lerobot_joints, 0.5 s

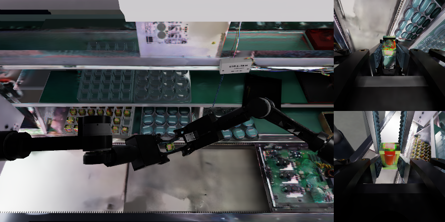R joints -12 34 -98 125 58 -91, 371 -77 258, -7 71 -70, 90 35 27, 30. L joints -8 72 -105 107 -63 -20, 357 -63 287, 40 -44 -80, 90 34 26, 31. Camera 58 -63 1016, 53 0 -85, 0 -100 0
{"right_j1.pos": -11.9, "right_j2.pos": 33.6, "right_j3.pos": -97.9, "right_j4.pos": 124.9, "right_j5.pos": 57.8, "right_j6.pos": -90.8, "right_grip.pos": 36, "left_j1.pos": -8.3, "left_j2.pos": 72.5, "left_j3.pos": -104.8, "left_j4.pos": 107.1, "left_j5.pos": -62.6, "left_j6.pos": -19.7, "left_grip.pos": 36}

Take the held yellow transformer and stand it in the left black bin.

{"right_j1.pos": -11.4, "right_j2.pos": 33.0, "right_j3.pos": -98.0, "right_j4.pos": 125.3, "right_j5.pos": 58.3, "right_j6.pos": -91.0, "right_grip.pos": 33, "left_j1.pos": -10.0, "left_j2.pos": 71.7, "left_j3.pos": -105.8, "left_j4.pos": 105.6, "left_j5.pos": -62.7, "left_j6.pos": -19.9, "left_grip.pos": 51}
